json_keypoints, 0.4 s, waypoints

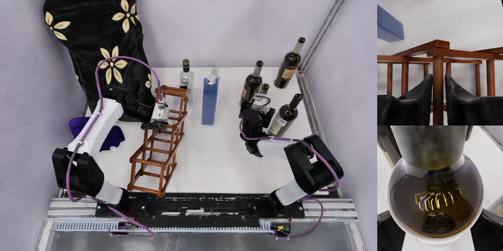R 390 -257 131, 89 -40 -20, -40 -91 2, 74. L 261 123 224, -7 -81 -59, -97 20 -16, 12. Camera -160 12 968, 49 3 -87, 1 -100 -3
{"right": {"points": [283.1, -208.6, 154.8, 409.4, -213.6, 129.9, 371.4, -299.7, 132.1]}, "left": {"points": [269.3, 219.7, 294.6, 245.7, 126.2, 221.4, 277.0, 119.7, 226.7]}}

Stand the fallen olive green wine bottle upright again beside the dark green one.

{"right": {"points": [281.4, -207.6, 157.9, 399.8, -231.8, 135.4, 378.1, -280.4, 136.0]}, "left": {"points": [270.0, 220.3, 293.5, 252.3, 126.1, 220.5, 271.7, 122.1, 223.7]}}
